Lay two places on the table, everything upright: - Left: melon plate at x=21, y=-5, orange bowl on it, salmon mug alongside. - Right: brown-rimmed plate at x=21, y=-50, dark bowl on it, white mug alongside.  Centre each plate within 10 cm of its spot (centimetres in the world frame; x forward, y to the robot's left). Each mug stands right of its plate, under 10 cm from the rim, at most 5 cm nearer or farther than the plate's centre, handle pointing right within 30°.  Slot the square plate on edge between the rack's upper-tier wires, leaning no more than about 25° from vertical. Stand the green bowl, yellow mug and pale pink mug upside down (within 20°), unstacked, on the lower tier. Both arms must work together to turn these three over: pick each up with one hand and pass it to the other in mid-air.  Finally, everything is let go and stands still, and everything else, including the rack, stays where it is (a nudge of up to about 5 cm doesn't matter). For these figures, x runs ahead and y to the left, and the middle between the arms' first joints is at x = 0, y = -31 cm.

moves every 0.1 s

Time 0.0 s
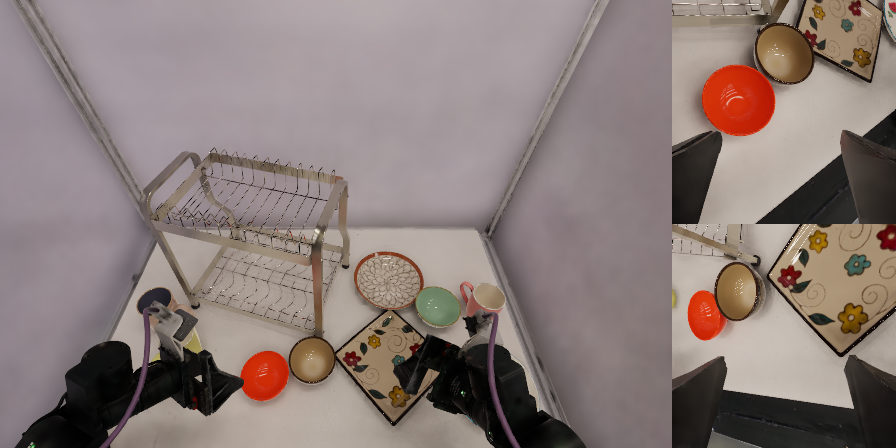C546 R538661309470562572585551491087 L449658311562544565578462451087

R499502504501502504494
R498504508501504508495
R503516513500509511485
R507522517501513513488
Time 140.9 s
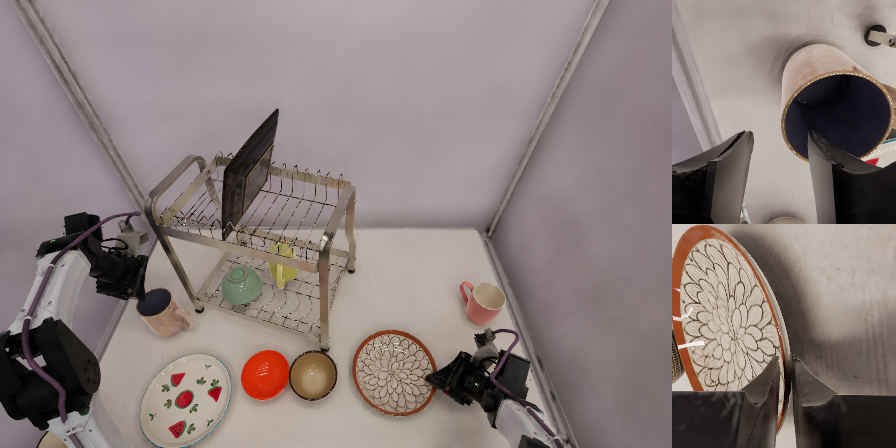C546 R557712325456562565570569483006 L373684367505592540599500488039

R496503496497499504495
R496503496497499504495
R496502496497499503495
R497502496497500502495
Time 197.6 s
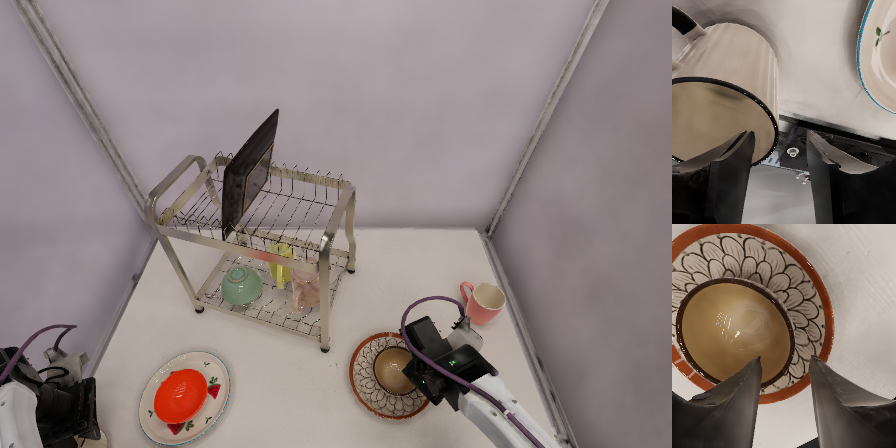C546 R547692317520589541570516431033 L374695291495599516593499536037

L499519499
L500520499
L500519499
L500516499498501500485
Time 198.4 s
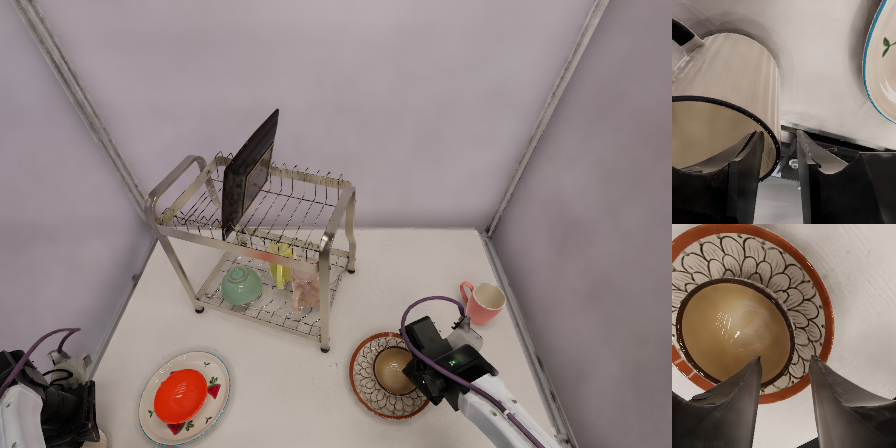C546 R547692317520589541570516431033 L374699292494599516593499536023

L501510497497500499500
L500506498498500500489
L499502499499500501489
L499500499499500501492
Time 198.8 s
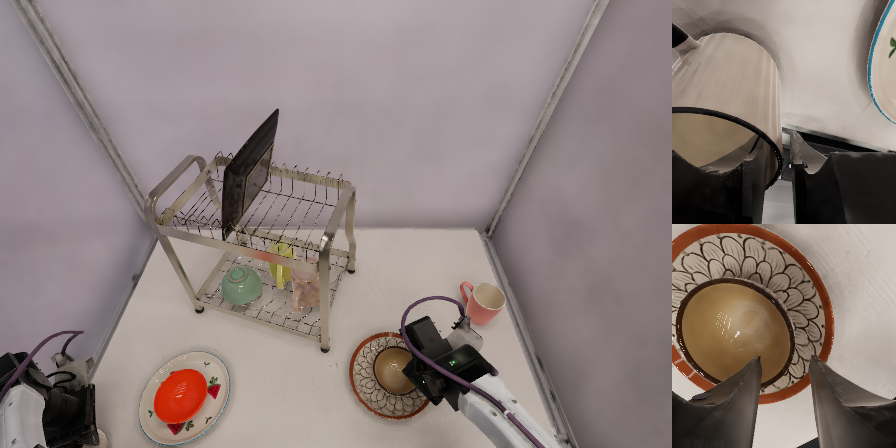C546 R547692317520589541570516431033 L373701291495599514593500536013

L501500500
hold
hold
L501500500500500499488
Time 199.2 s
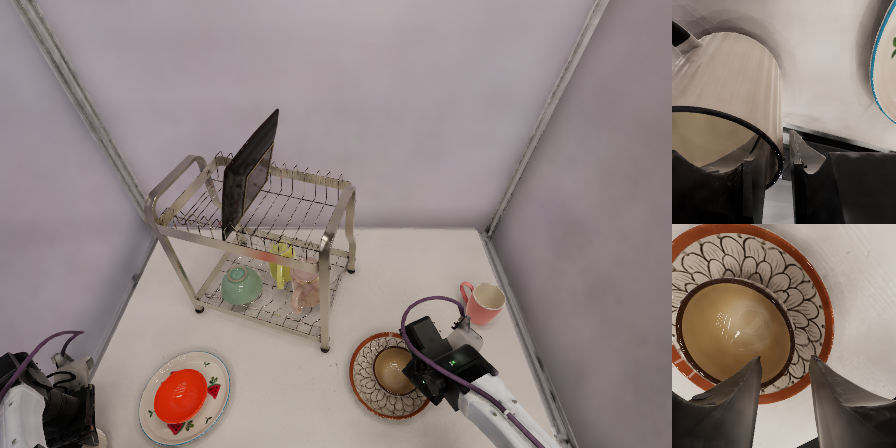C546 R547692317520589541570516431033 L373701291494599514593500536013

L501500500500500499488
L501500500500500499493
L501500500500500499494
L501500500500500499494
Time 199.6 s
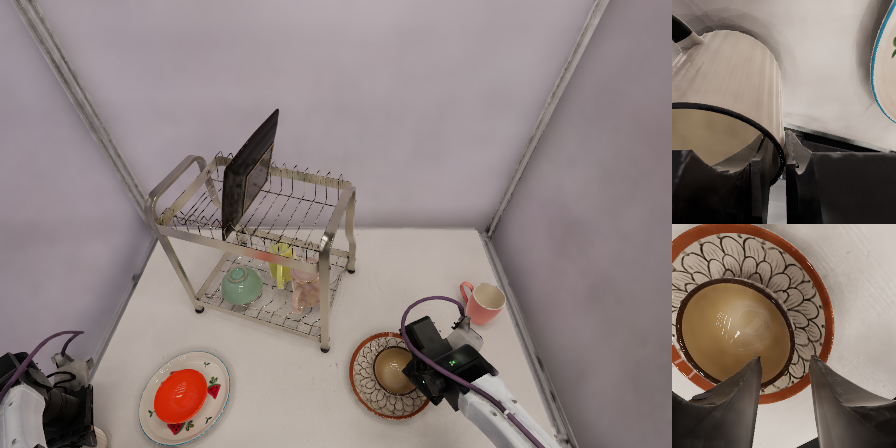C546 R547692317520589541570516431033 L373701291494599514593500536007

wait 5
L513488490495500494494
L524476479491499489494
L529463480490502491494
L528452485492504496494
L533447496495512502494
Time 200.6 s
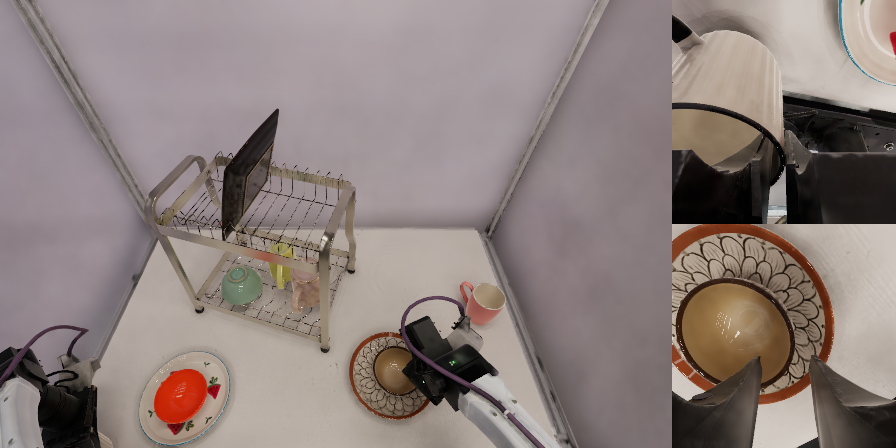C546 R547692317520589541570516431033 L381694288505600506595493532007

L539445501497517507494
L546445508500523510494
L549445513503525511494
L553450520506525510494
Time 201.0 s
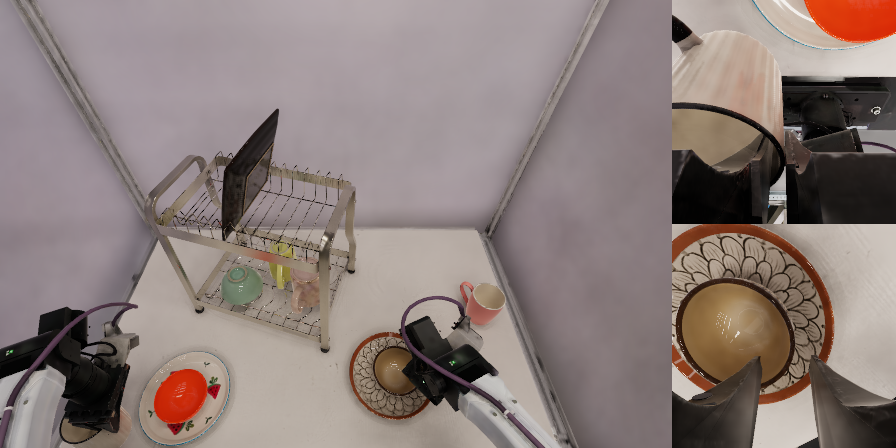C546 R547692317520589541570516431033 L397679295501600508600499499007

L556455526509525508494
L566467528511525505494
L574476530511526502494
L582488525510526499494
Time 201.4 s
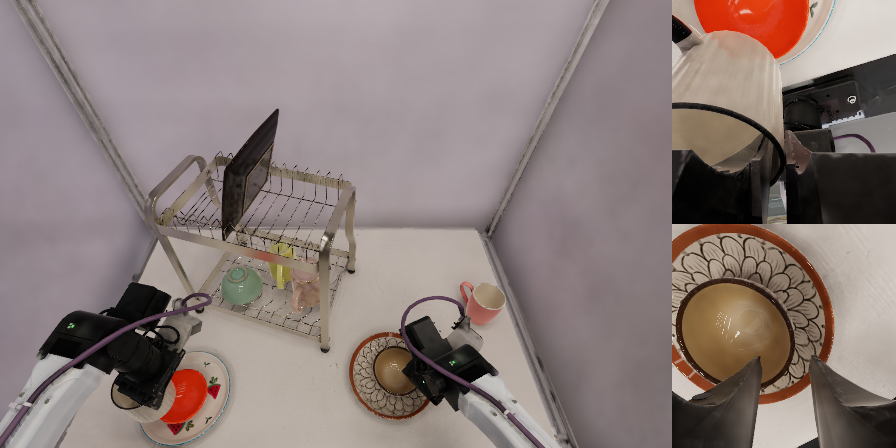C546 R547692317520589541570516431033 L417671301503599512594502465007

L586494525511525496494
L586502522511524494494
L587506518510524493494
L586509515508525493494
